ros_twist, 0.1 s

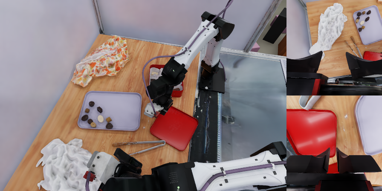R 210 2 47, 9 38 -92, 96 -29 -3, 22. L 301 368 232, 75 -12 -64, -16 -99 0, 86. Camera 192 428 817, 14 -54 -83, -97 -24 -1

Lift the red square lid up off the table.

right_twist: {linear: {x: -0.001, y: 0.000, z: -0.005}, angular: {x: 0.00, y: 0.00, z: 0.00}}
right_gripper: {position: 0.021}
left_twist: {linear: {x: 0.000, y: 0.000, z: 0.000}, angular: {x: 0.00, y: 0.00, z: 0.00}}
left_gripper: {position: 0.086}
